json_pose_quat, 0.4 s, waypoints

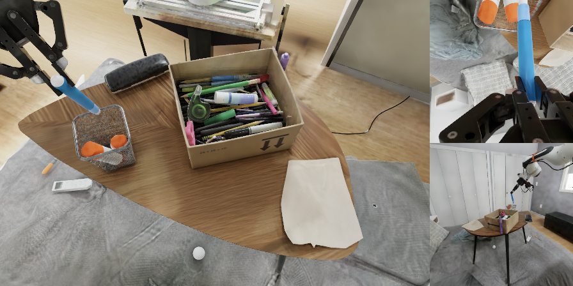R 767 44 244, 30 60 -74, -81 57 13, 17. Camera 941 319 552, -42 -12 -90, -28 96 0
{"arm": {"position": [0.767, 0.044, 0.244], "rotation": [0.289, -0.409, 0.838, 0.219], "gripper": 0.017}}

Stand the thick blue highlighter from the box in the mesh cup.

{"arm": {"position": [0.787, 0.027, 0.248], "rotation": [0.330, -0.370, 0.833, 0.247], "gripper": 0.000}}
